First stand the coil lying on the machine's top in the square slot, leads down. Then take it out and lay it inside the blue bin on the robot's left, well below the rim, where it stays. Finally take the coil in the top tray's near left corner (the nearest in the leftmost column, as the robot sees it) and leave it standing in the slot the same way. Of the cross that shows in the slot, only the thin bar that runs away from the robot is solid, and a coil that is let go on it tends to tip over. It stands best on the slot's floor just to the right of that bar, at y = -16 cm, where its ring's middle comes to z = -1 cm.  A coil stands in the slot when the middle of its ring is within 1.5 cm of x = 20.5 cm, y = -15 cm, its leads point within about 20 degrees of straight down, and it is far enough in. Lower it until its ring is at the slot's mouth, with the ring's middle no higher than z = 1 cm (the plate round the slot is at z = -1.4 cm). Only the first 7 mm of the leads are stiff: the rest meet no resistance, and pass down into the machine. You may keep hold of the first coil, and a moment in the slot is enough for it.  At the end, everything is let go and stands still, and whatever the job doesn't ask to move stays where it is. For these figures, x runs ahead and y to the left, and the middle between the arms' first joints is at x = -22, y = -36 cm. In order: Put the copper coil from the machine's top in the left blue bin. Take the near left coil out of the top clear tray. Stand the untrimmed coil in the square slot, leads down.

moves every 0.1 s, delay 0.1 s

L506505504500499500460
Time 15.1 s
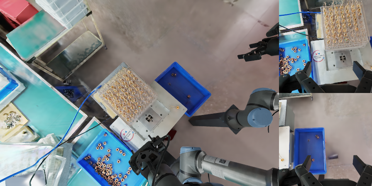C576 R635645346472589536576498565088 L503645235471588537576498564087

L512510507500498501460
L526522515501495502460
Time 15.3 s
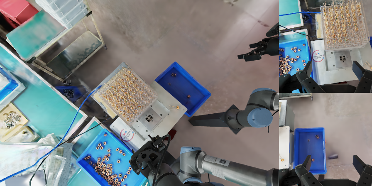C576 R635645346472589536576498565088 L504646236470588537576498565069

L535530520501492503477
L545539527502489504492
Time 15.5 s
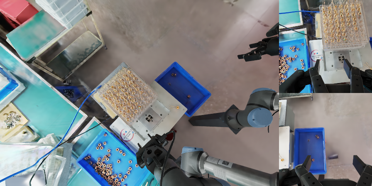C576 R635645346472589536576498565088 L510652239467587537573499569046

L548541528502487504500
L550543529502486505500
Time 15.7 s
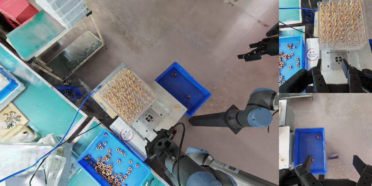C576 R635645346472589536576498565088 L519659245462586535567500574046

L550542529502485505500
L550543529502485505500
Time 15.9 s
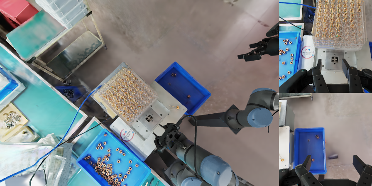C576 R635645346472589536576498565088 L528667250456584532560501580046

L550543528503485505500
L549544528502486505500
